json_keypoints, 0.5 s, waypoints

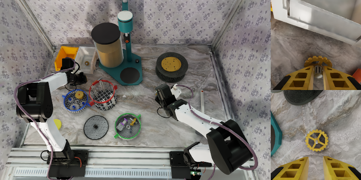R 311 -179 70, 63 4 -78, -53 -71 -47, 19. L 449 303 27, 47 -8 -88, 20 -96 20, 11. Camera -84 -49 877, 48 2 -88, 1 -100 -2
{"right": {"points": [235.8, -184.3, 163.2, 321.5, -165.6, 79.1, 301.0, -193.2, 61.0]}, "left": {"points": [392.7, 313.6, 132.3, 451.7, 288.5, 29.7, 445.6, 318.3, 23.6]}}

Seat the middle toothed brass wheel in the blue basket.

{"right": {"points": [235.8, -184.5, 163.2, 321.6, -165.5, 79.2, 300.9, -193.3, 60.9]}, "left": {"points": [337.5, 300.2, 205.3, 364.5, 286.9, 88.7, 351.4, 301.6, 85.7]}}
